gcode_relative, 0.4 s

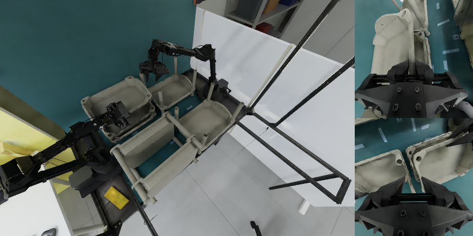R 148 -13 331, 11 26 -96, 23 93 28, 50. L 110 207 219, 39 -69 -61, -84 0 -54, 15. Camera -451 275 867, 43 -36 -83, -63 -77 0

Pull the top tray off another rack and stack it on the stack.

T1 G91 G1 X54.1 Y13.8 Z-12.6 A0.6 B0.6 C8.5 S50.8
T2 G91 G1 X0.0 Y0.0 Z0.0 A0.0 B0.0 C0.0 S0.0
